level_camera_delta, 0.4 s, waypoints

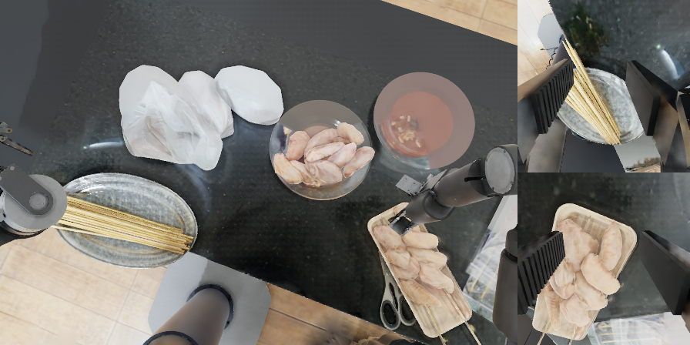R 292 726 52, 5 100 -6, 67 1 74, 60. L -489 723 149, 33 92 -20, 56 -3 83, 45. Camera 832, 0 99 17, 100 0 0

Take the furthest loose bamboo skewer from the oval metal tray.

R463498571498413499499 L488521459490468486501
